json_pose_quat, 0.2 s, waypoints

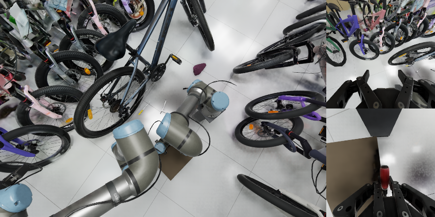R 9 130 134, 0 0 -100, 100 -2 0, 27. L 310 628 870, 47 0 -88, -1 -100 0, 88. Camera 31 91 1579, 15 -12 -98, -63 -78 0
{"right": {"position": [0.009, 0.130, 0.134], "rotation": [0.001, 0.715, 0.699, -0.001], "gripper": 0.027}, "left": {"position": [0.310, 0.628, 0.870], "rotation": [0.001, -0.971, 0.004, -0.240], "gripper": 0.088}}

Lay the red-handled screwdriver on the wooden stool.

{"right": {"position": [-0.066, 0.144, 0.149], "rotation": [0.002, 0.681, 0.732, -0.001], "gripper": 0.000}, "left": {"rotation": [0.001, -0.971, 0.003, -0.241]}}
